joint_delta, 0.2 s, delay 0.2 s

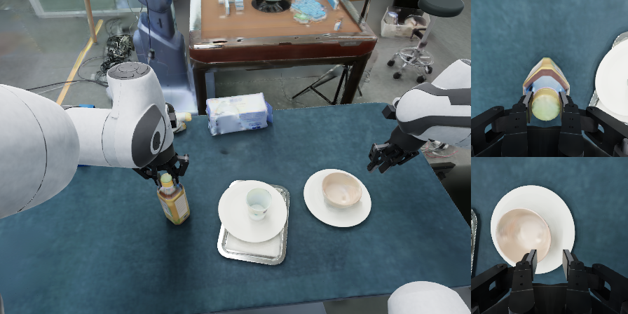R joints 88 -23 -109 -131 -13 132 -61, 479 -400 157, -2 23 -97, 6 -97 -23, 32. L joints -6 -9 -3 -145 -1 136 -56, 443 180 198, 0 0 -100, 5 -100 0, 30. Camera 23 26 813, 62 -3 -79, -6 -100 -1

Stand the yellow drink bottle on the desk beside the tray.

R500500500500500500500499 L500502500504500500496529
